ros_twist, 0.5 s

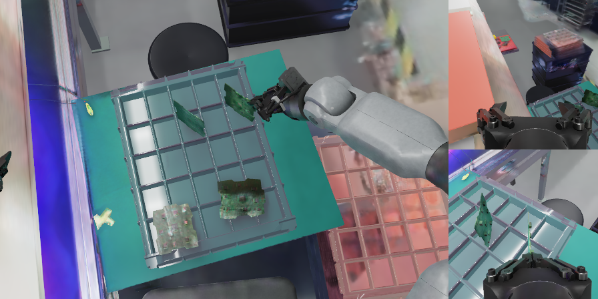R 643 -122 129, 42 43 -80, 72 -69 0, 4. L 414 333 532, 78 -22 -59, -27 -96 0, 89. Camera 124 -6 1216, 35 -3 -94, -10 -100 0

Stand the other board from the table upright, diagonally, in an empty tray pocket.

right_twist: {linear: {x: 0.001, y: -0.001, z: -0.018}, angular: {x: 0.00, y: 0.00, z: 0.00}}
right_gripper: {position: 0.000}
left_twist: {linear: {x: 0.000, y: 0.000, z: 0.000}, angular: {x: 0.00, y: 0.00, z: 0.00}}
left_gripper: {position: 0.089}
